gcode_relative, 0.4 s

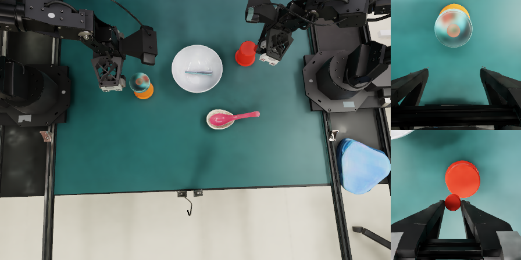R 84 -213 106, 11 31 -94, 95 -32 0, 19. L 8 177 141, -2 -1 -100, -100 -4 2, 67. Camera -276 -12 764, 19 -1 -98, -5 -100 0

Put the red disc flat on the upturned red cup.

T1 G91 G1 X2.1 Y-0.1 Z-0.3 A0.1 B0.0 C-0.1 S3.6
T2 G91 G1 X0.0 Y0.0 Z0.0 A0.0 B0.0 C0.0 S67.6
